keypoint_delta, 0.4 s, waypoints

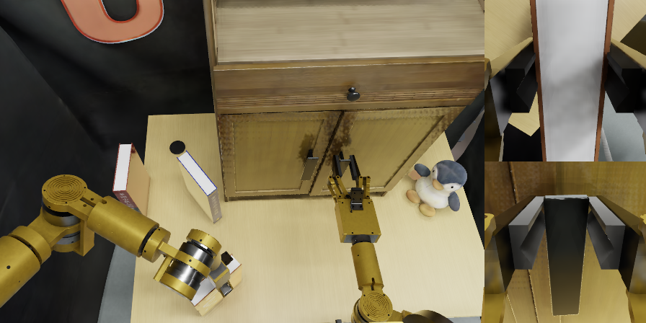R 265 878 455, 0 21 98, 100 0 0, 30. L -70 1029 181, -1 100 0, 67 1 -75, 37. Camera 1251, 0 89 46, 100 0 0

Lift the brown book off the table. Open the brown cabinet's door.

R516500475511501498452501501 L500500500475500528525500472
